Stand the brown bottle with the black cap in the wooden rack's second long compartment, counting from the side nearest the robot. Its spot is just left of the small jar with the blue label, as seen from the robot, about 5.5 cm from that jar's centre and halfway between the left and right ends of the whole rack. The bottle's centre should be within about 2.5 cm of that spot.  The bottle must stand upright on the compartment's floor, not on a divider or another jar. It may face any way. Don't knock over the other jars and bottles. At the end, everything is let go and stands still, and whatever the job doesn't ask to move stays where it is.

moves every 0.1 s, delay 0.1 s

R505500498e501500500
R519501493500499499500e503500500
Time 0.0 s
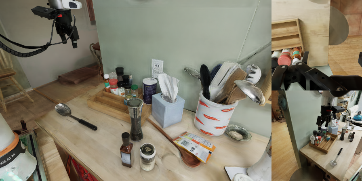C531 R414542430491599510420487559089e365473316

R540503484501498498500e506499499
R566507471501497496500e509499498
R588511457501496495500e512499498
R602516441501494494500e514499497
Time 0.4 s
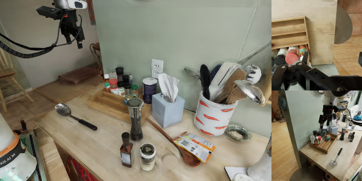C531 R425542425492599510419488558089e367473316

R609521426500493494500e515499495
R609525411499492493500e515499493
R575520434499494495500e510500495
R569522426498493495500e509500493
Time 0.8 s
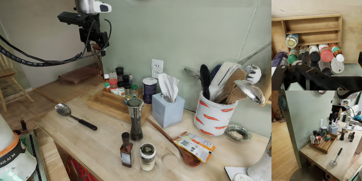C531 R457548403496599510416491554089e372472314

R567526414497491495500e509501492
R571533392496489494500e510501489
R552526415497492496500e507501491
R543528411497492497500e506501491
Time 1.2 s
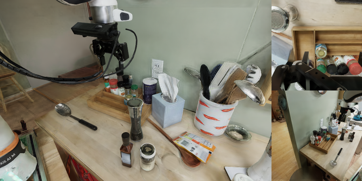C531 R478556376499600507412496548089e375472312

R535529409496491497500e505502490
R532533399495490498500e505502490
R525534397495490499500e504502490
R517530409496491499500e503502491
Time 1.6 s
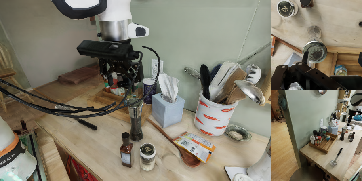C531 R489565348499600504409498541089e377473309

R510524429496492499500e501502493
R506516454497493498500e500501495
R504509476498495498500e500501497
R503504490499497498500
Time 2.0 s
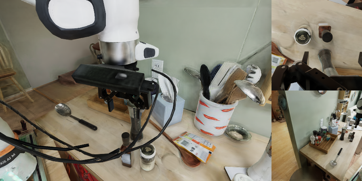C531 R491572327498600501407498536089e378473306

R503501495499498498500
R503501496
R504501496
R504501496
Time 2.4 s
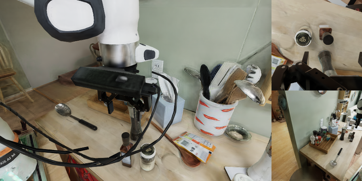C531 R491572326499600501406498535089e378473306

R503501496
R501501496
R500500497
hold
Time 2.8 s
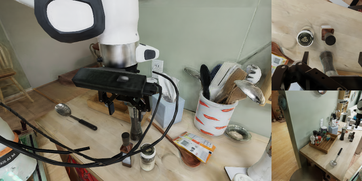C531 R492572325500600500406500533089e378473306

hold
hold
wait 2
R498508500500500500478
R496517500500500500478
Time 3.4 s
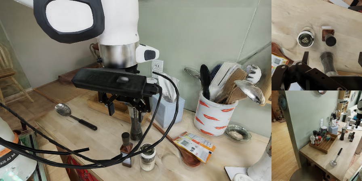C531 R492573325500600500406500533088e378473306

R496528499500500500477
R497535499500500500487
R499541499499500501494
R500544499
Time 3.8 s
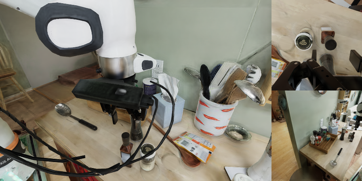C531 R491581324501600500406501533063e380473307

R501545500499500501494
R502544502
R502537505501500501493
R502530506
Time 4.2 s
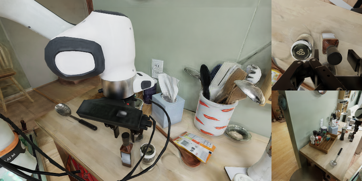C531 R491592323501600499405501533056e384473311

R503521506501501501495
R503515506
R503508506502501501460
R503504506502501501460
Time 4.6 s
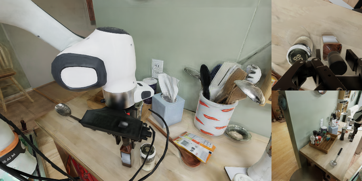C531 R491599323501600498405501532050e388472314

R503502506502501501460
R503501506502501500462
R503501506502501500472
R503501506502501501474
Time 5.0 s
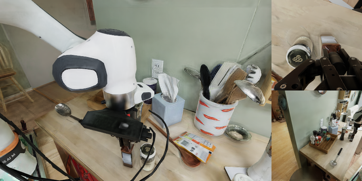C531 R491599323500600498405501532027e389472315

R502501505502501501474
R502501504501501501474
R502501502
hold
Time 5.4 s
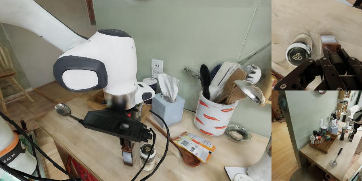C531 R491599325500600500406500533027e389472315

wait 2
R500494499
R500487499
R499473499
R499459499
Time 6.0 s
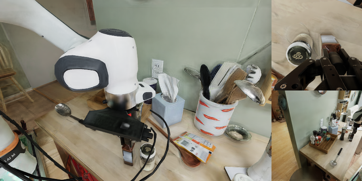C531 R491599325500600500406500533027e389472315

R496439503499501500490
R492424505499503499490
R481422515499505498490
R472425523499505498490
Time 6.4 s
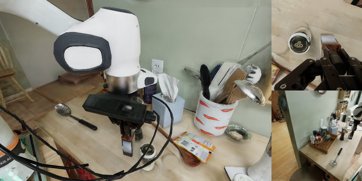C531 R491587329498600501405498532027e384473311

R465444527499505498490
R463461528498505498490
R464475526497505498490
R465485526496505498490
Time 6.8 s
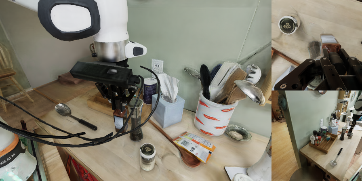C531 R483572342498600503406497535027e374474304

R467490528496506498490
R468491530497506498490
R476491519498505498490
R480490523499505498490
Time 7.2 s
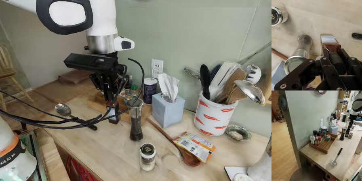C531 R476572351498600501407498537027e371474303

R483489528499505498490
R483489536499505498490
R486490527499504499490
R490490529499505499490
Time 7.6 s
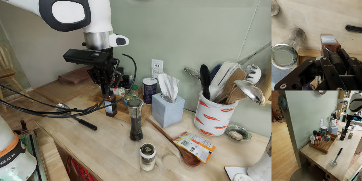C531 R472571361499600501408499538027e371474304

R495491531499505499490
R498490537499506499490
R502490529498505498490
R507489532498505498490
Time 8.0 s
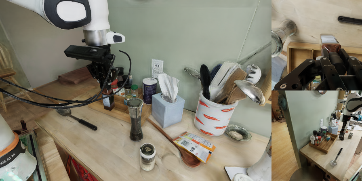C531 R468570371498600501408497540027e372474306

R511489535498505498490
R512488542498506498490
R511489532498505498490
R512489534498505498490
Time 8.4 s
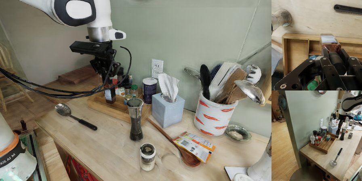C531 R469569382498600501409498541027e377472311

R513489536498505498490
R514488542499506498490
R513489532499505498490
R513491534498505498490
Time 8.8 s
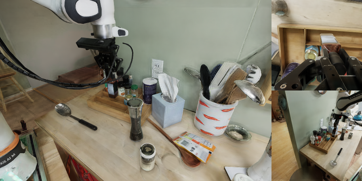C531 R470569393498600501410498543027e381472318

R513492532498505498490
R512491533499505498490
R511491531499505498490
R510491524499505498490
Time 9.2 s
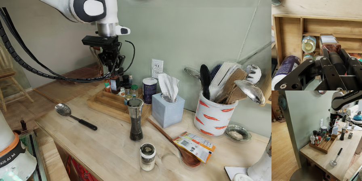C531 R472569404498600501410498545027e386471326

R510494518499504498490
R509496514499504498490
R508497512499503498490
R507497510499503498490
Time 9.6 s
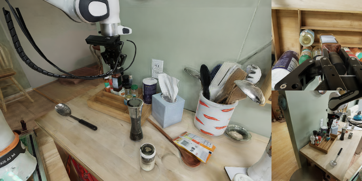C531 R473570409498600500411498545027e388472330

R506496510499503498490
R506496509500504498490
R506495509500504498490
R505495508500504498490
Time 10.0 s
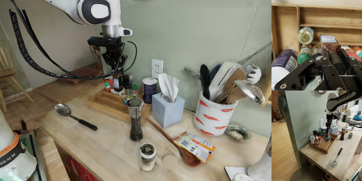C531 R474571412498600500411499545027e390472333

R505493505500503498490
R504492503500503498490
R504491502500503498490
R504490501500503498490
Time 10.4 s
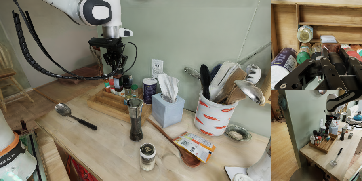C531 R474572413498600500411499545027e390472334

R504490501500503498490
R504490501500503498490
R503491500499503499490
R502494498
R501496496
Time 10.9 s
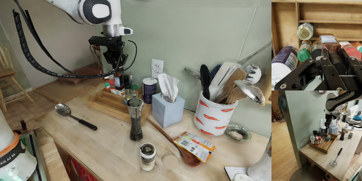C531 R475571414500600501412499547027e390472334

R501498494
R501499493
R501500494
R500500496
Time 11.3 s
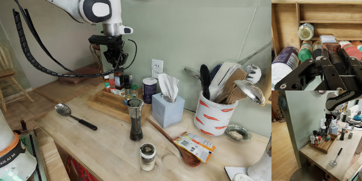C531 R475570414499600500412499548027e390472334

hold
hold
hold
hold
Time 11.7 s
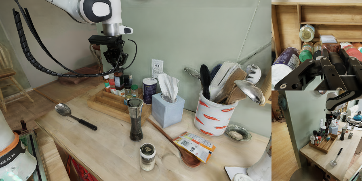C531 R475570413499600499412500548027e390472334

hold
R498508498
R497517496
R497531496
R498543497
R500551499
R501550500
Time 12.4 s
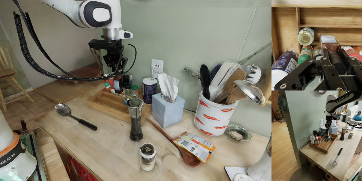C531 R474576412499600498412500548027e391473335

R501541501
R501534501
R500528502503500499490
R500524502504500499490
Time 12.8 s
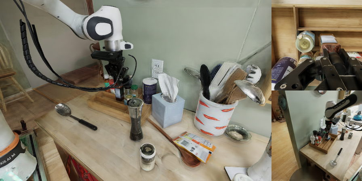C531 R474588412499600496412501548027e394474339

R499521502504500499490
R499518502504500500490
R499517502504500500490
R499516502504500500490
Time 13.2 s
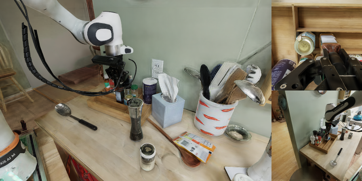C531 R474592412500600497412502548027e395474341

R499516502504500500490
R498516502503500500490
R498513502503500500490
R499511502504500500490
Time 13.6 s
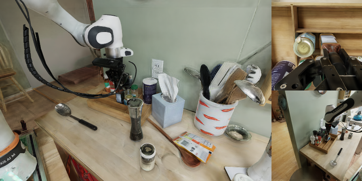C531 R474595411500600496412502548027e395475342

R499508503504500500490
R498507502504500501490
R498506502504500501490
R498506502504500501490
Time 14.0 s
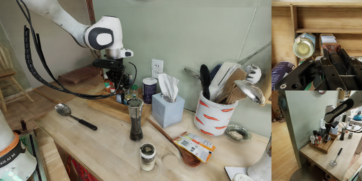C531 R474596412500600497412502548027e396475343

R499505501503499500490
R500504500
hold
hold
